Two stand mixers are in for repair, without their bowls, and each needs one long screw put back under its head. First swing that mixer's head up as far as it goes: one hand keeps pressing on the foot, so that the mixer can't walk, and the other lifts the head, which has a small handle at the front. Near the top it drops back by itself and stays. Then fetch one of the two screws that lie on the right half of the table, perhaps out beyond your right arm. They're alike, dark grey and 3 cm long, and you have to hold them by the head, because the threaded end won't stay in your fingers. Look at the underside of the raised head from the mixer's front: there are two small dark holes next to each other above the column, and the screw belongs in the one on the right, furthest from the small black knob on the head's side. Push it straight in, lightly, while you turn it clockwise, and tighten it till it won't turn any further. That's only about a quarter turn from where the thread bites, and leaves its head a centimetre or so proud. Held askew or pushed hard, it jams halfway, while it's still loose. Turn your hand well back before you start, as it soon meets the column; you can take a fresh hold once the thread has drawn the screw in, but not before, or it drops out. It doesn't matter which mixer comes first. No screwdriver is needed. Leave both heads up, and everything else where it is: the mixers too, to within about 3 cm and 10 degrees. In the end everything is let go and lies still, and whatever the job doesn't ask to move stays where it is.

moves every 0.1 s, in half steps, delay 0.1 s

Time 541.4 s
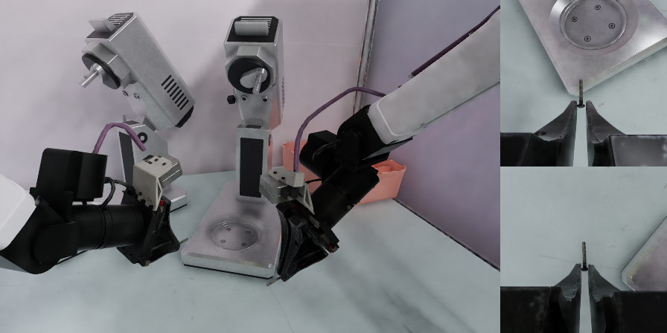C522 R511582347428561467454494589007 L469578364558537573576509435007

R480464561507540511494 L461434574536500492494
R481464563507542511494 L459432575537500494494
R487472557508536509494 L470444560531502495494
R491472560508536507494 L468444559530502497494
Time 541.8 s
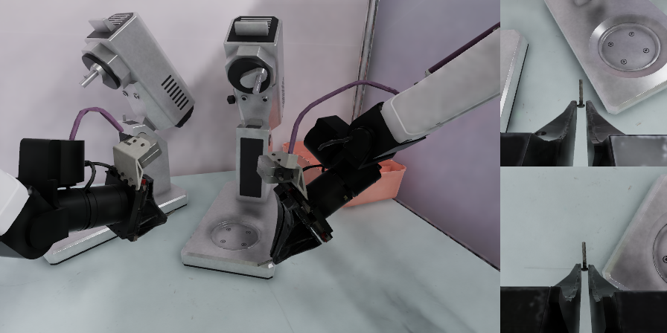C522 R508578352421557479469491595007 L462571374556525579579514440007

R489470564510538507494 L464444558530502497494
R490466570512540508494 L455438566533500495494
R491470564513536506494 L460448557528500496494
R491466566512538508494 L461446555528500496494
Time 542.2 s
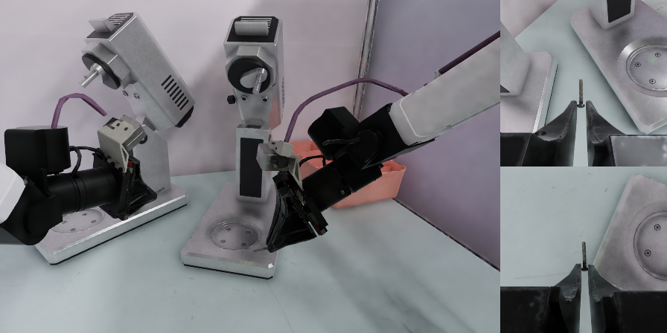C522 R506575356417555490481490598007 L455564382555514583580520444007

R493464567512540510494 L461444555530500497494
R492462569512542510494 L453438561533500495494
R494464563514538510494 L457448552528498496494
R491460566513538512494 L458448550526498495494
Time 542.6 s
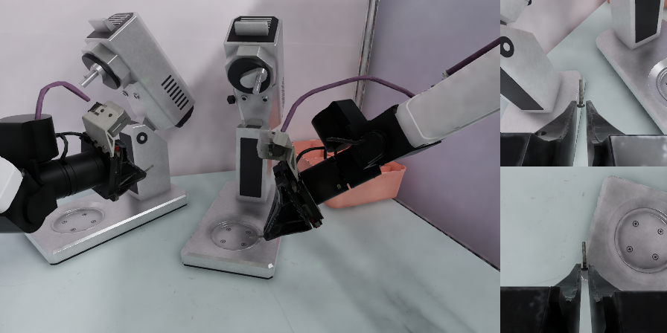C522 R505573361415552501495489599007 L449557390553503585581527448007

R491460566515540513494 L458446548527500493494
R490456570514544515494 L449440558531498495494
R492458562515538513494 L455454545525498495494
R491452566514540515494 L456456543525498495494
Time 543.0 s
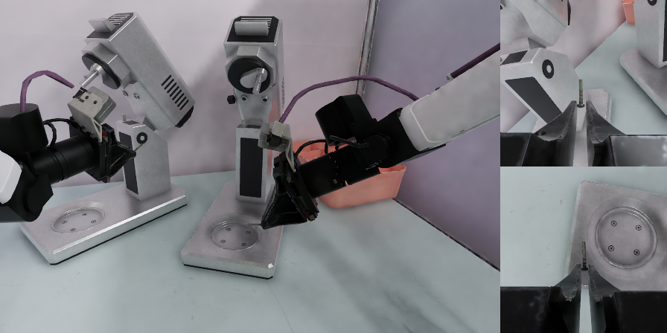C522 R505570366414549514509488599007 L442549398551491586583532454007

R488448567515544519494 L458452544526500495494
R489448566515544519494 L457452546526500495494
R488442567516548524494 L455452547525498495494
R488432576517554528494 L458456544523498494494
